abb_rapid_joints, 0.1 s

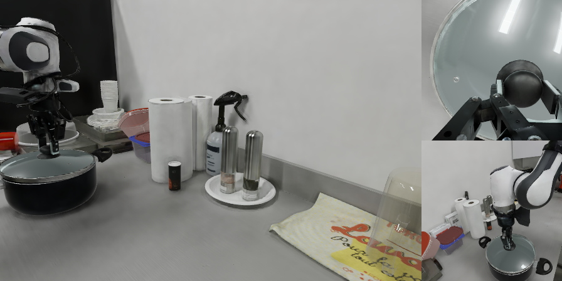R joints 17 28 12 -124 -10 148 19, 473 280 159, -6 -1 -100, -31 95 1, 47. Camera 248 -587 441, 68 67 -30, 71 -71 3
MoveAbsJ [17.2,27.7,12.1,-124.1,-10.1,148.0,18.8], vmax, fine, tool0;
g_MoveTo 46.7;

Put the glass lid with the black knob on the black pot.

MoveAbsJ [17.9,28.8,11.1,-124.3,-11.6,151.2,20.5], vmax, fine, tool0;
g_MoveTo 7.1;
